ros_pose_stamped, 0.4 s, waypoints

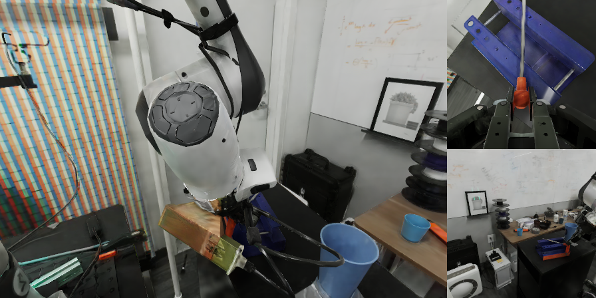R 411 24 106, 39 39 -84, 49 -86 -17, 18. Camera 214 -310 446, 42 81 -41, 88 -47 -2
pose: {position: {x: 0.4111, y: 0.0245, z: 0.1057}, orientation: {x: -0.932, y: -0.222, z: -0.244, w: 0.150}}
gripper: {position: 0.0184}

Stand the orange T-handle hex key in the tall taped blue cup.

pose: {position: {x: 0.4099, y: 0.0192, z: 0.1649}, orientation: {x: -0.947, y: -0.226, z: -0.190, w: 0.125}}
gripper: {position: 0.0000}
